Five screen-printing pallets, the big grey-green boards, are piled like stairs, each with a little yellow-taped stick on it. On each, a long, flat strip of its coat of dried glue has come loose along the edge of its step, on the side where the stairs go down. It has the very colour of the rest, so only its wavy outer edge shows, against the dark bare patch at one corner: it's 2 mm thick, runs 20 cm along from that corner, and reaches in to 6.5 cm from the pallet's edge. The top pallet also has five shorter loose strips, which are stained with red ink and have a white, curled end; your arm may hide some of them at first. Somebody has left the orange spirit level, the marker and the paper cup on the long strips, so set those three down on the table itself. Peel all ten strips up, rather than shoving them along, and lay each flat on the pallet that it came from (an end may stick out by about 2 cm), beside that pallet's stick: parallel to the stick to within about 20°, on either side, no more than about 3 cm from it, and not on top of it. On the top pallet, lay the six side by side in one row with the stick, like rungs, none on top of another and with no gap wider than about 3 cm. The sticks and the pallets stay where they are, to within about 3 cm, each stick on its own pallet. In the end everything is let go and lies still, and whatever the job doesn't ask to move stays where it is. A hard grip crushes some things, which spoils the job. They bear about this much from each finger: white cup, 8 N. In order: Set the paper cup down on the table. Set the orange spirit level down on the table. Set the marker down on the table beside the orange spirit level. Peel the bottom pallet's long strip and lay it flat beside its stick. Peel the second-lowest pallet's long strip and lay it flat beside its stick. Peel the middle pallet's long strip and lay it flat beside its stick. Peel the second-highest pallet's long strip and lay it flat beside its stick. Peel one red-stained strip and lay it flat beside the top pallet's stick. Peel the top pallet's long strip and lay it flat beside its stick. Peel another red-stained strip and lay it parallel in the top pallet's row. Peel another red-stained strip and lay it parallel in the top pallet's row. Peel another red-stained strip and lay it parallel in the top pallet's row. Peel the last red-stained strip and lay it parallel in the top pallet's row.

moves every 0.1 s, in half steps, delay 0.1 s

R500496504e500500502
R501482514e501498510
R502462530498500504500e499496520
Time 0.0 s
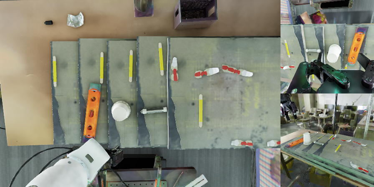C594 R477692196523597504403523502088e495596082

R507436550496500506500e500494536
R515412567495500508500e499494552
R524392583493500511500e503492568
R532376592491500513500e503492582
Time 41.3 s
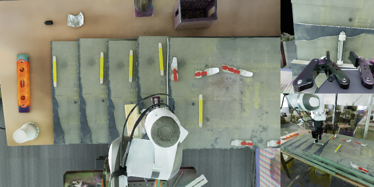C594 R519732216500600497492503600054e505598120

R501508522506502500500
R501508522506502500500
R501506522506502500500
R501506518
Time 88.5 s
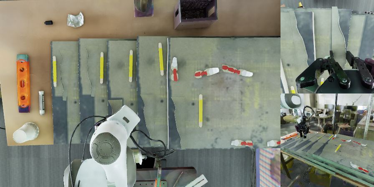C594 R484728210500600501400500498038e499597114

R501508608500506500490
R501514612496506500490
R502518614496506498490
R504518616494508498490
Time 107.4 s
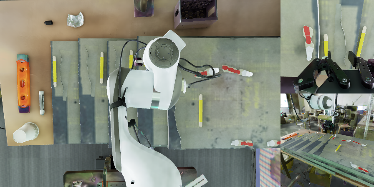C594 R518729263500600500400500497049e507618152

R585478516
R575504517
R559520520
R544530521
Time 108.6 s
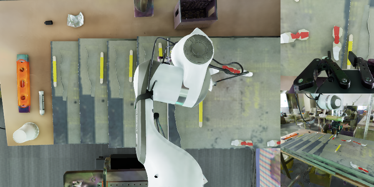C594 R535731263499600498400499496049e513621155

R505528522
R505522522
R505516520
R505514520
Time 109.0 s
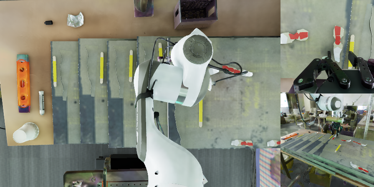C594 R535733263499600498400499496049e513622156

R505512520
R505512520
R503512516
R503510512
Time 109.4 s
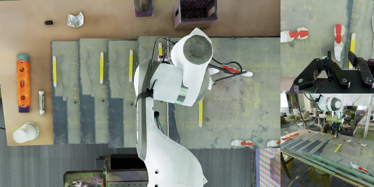C594 R536733265500600499400500496049e513622156

R501506508
hold
hold
hold
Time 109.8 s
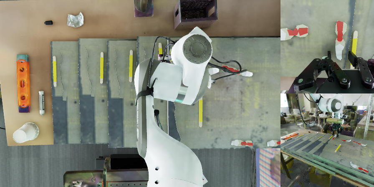C594 R536735266500600500400500496049e514623157

hold
R500498496
R500498496
R500498496
R500498496
R500498496
R500498496
R500498496
R500498496
R500498496
R498498496
R498498496
R498498496
R498498496
R498498496498500500460
R498498496498500500460
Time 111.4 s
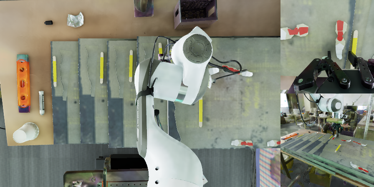C594 R536734266500600500400500497047e514623157

R498498496498500500460
R498498496498500500465
R500498498498500500475
R500498498500500500485
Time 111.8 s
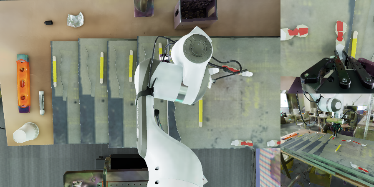C594 R536734266500600500400500497014e514623157

R500460500500500500486
R500424502500500500486
R500382502
R500354504
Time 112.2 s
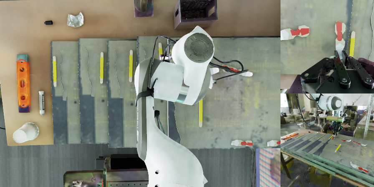C594 R536729265499600499400499496014e513622155

R502388502
R502436502
R502482504
R504510506
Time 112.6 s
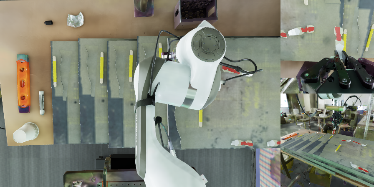C594 R536711265499600500400499496014e512617151

R505516508
R505514508
R505508510
R505500510
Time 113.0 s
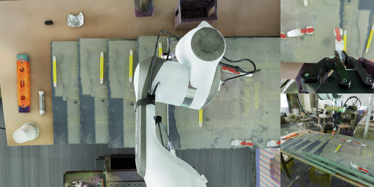C594 R535713265499600499400499496014e513617151

R505496510
R505496508
R502498504
hold
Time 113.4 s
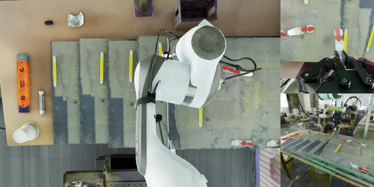C594 R536713266499600499400499496014e513618152

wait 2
R518502475
R535502450
R534502446
R539500427
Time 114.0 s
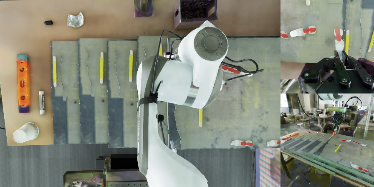C594 R540714264500600499400500498014e513617150

R542496413
R545494401
R534492414
R532492410
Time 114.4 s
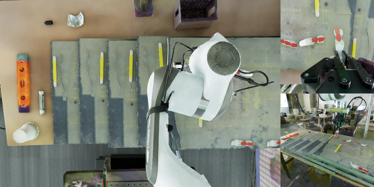C594 R546715256500600498400500498014e514613146

R532494408504498500490
R537498399
R528498414
R530496410
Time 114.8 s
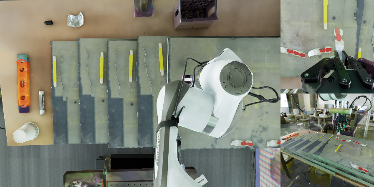C594 R553715246501600499400501499014e515609140

R532496408
R538496401
R530496416502498502490
R530496414
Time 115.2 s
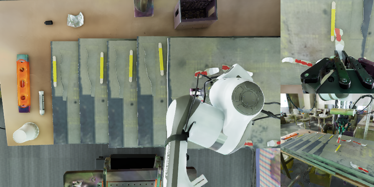C594 R559715236501600498400501499014e516605134

R532496412
R534498410
R535512418
R533524430
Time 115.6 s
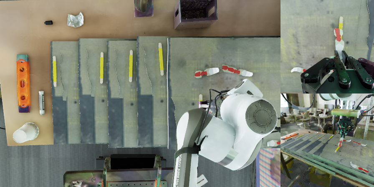C594 R566716226500600498400500500014e516603129

R518546467
R504560496
R495564516
R491552519
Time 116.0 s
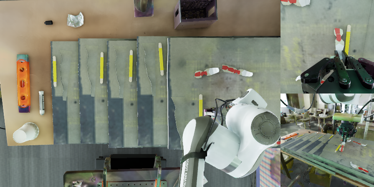C594 R571721221501600498400501500014e517603128

R489546523
R490536525
R490528527
R490526527
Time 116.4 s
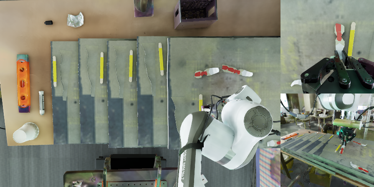C594 R571729223501600498400501499014e519605133

R491522523
R491520521
R491518521
R491518521
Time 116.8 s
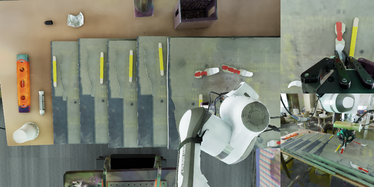C594 R571732225501600498400501499014e520607136

R489518519
R489514517
R489508513
R491504511
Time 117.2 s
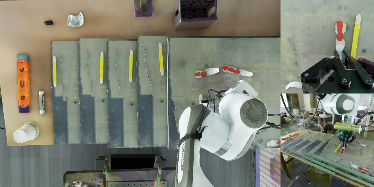C594 R571734226501600498400501499014e520608138

R491502509
R490500507
R490500507
R490500505
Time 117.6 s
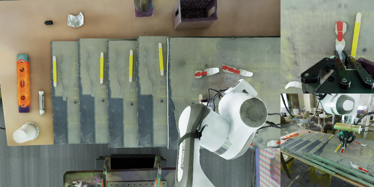C594 R571734227501600499400501499014e520609138

R494502502
hold
hold
R502502496
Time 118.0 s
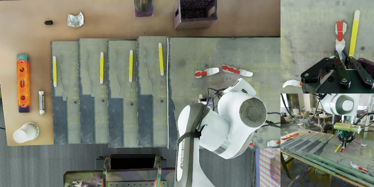C594 R570734228500600500400500498014e520609138

R502500496
R500500496
hold
hold
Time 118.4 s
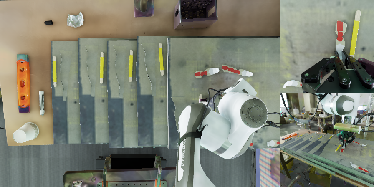C594 R570735228500600500400500498014e521609138

hold
hold
hold
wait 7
R498498496500502500514
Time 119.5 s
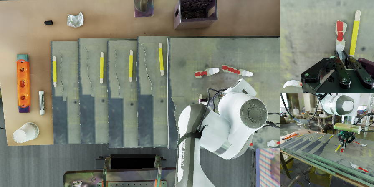C594 R570735228500600500400500498014e520609138

R500496498500502500512
R498470496500502500512
R496442498
R479426487500502500533
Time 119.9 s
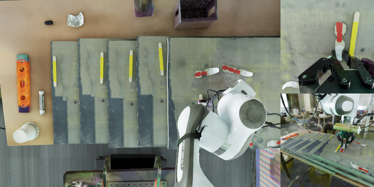C594 R569734228500600500400500498027e520608136

R458422473500502500533
R437442456498502500530
R422464443496502498521
R420480439496502498511
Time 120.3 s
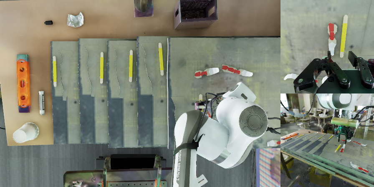C594 R562726225499600502400499498058e517603130

R420488437
R424490441
R430490447
R439500454502502494500
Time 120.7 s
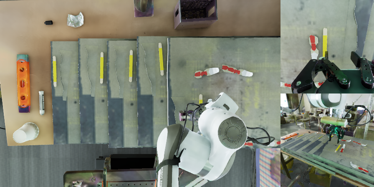C594 R549726216497600499400497497060e512600122

R449510461502502494500
R462514470502502494500
R479520481
R493520492
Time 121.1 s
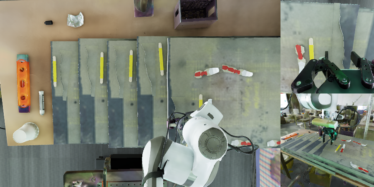C594 R542729211498600499400498497060e510598118

R502520502
R507516508
R507516512
R507516514
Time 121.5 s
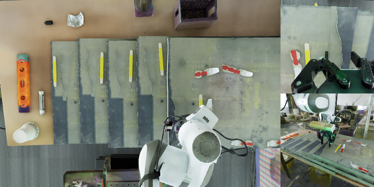C594 R540732208498600500400498497060e510598118

R507518516
R507520516
R507514516
R507508516
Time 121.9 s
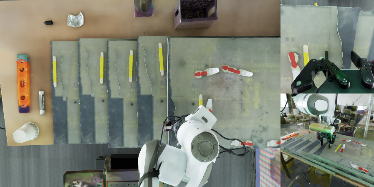C594 R540735208499600500400499497060e510598119

R507502518
R507500518
R507498518
R509498515
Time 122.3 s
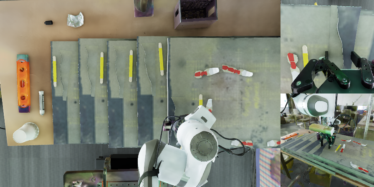C594 R540736208499600500400499497060e510598120

R509498513
R509500511
R508500505
R506502502
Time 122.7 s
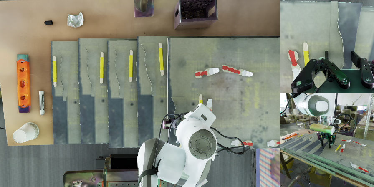C594 R541736210500600501400500498060e510599121

hold
hold
R498498496
R498498496
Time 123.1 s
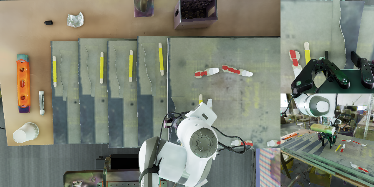C594 R541736210500600500400500498060e510599121

R498498496
R498498496
R498498496
R498498496
R498498496
R498498496
R498498496
R498498496
R500498496
R500498498
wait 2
R500496498500500502460
R500496498500500502460
R500496500500500502460
R500500500500500502460
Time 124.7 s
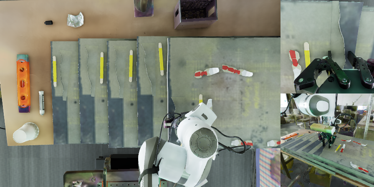C594 R542735210500600500400500498042e510599121

R496502500500500502462
R496502500500500502462
R496472500500500502462
R496442500
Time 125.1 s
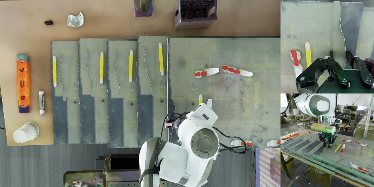C594 R542735210500600500400500499038e510599120

R496404500
R496376500
R498400502
R500436502
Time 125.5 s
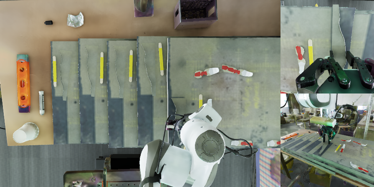C594 R541721210499600499400499498038e509597114

R502474502
R502498504
R504506504
R504506504
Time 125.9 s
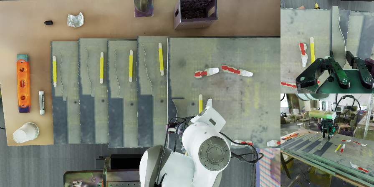C594 R541717209499600500400499498038e507596109

R504506504
R504504506
R504502506
R504498506
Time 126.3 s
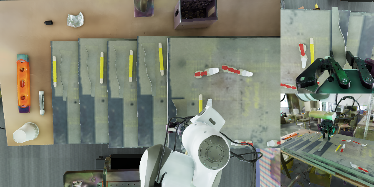C594 R541718209499600500400499498038e508596110

R504498506
R502498506
R502498504
hold
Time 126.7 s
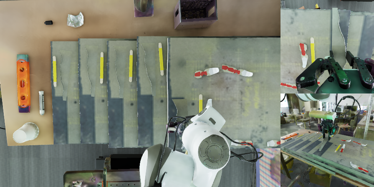C594 R541718210499600500400499498038e508596110

hold
hold
R517504517502502498490
R536506534
R551520547500506498490
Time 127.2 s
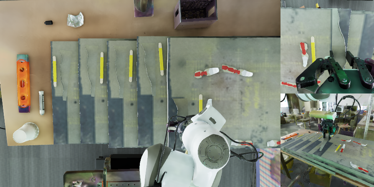C594 R542718211500600500400500499038e508596111

R562532552500508500490
R551532541498506500490
R536544530
R521548519498504502490
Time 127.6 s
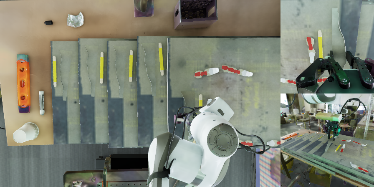C594 R549721217501600501400501502038e510598118

R515548513
R511542509
R508534505
R506526504
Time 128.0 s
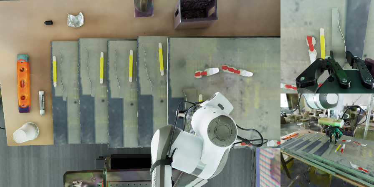C594 R551728219501600499400501503038e512600124

R504522502
R502518502
R502518500
R502518500
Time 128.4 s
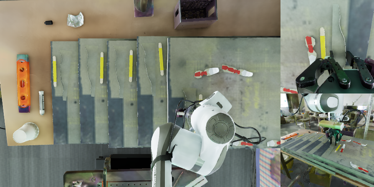C594 R551732219502600499400502503038e513602127

R502516500
R502512498
R500506498
hold
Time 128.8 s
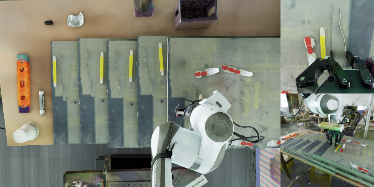C594 R551734219502600499400502503038e514602128

hold
hold
R500498498502504504514
R502496498502502504510
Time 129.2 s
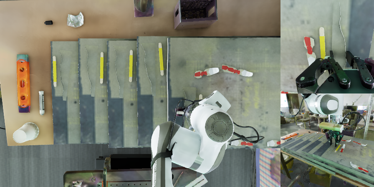C594 R551734219501600499400501504038e514602129

R504470500502504502510
R504442502502504500500
R509430513500520500500
R511428519498536502500
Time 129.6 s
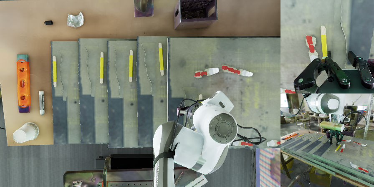C594 R553732221501600501400501507048e514602128

R516444529498546502500
R520462537496552502500
R525480542496554502500
R527494548494556502500
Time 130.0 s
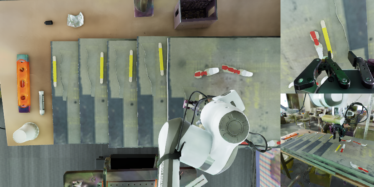C594 R556723226501600503404500528048e514602127

R528502554494556502500
R528506558492556505500
R528506560492556505500
R530504560494556502500
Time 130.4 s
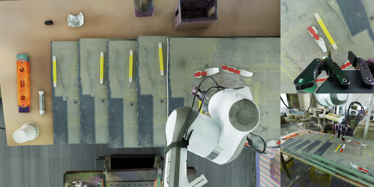C594 R561722233501600503416499553048e515605133

R530502560494556502500
R530502558494556502500
R530500558494556502500
R530500560492556503500
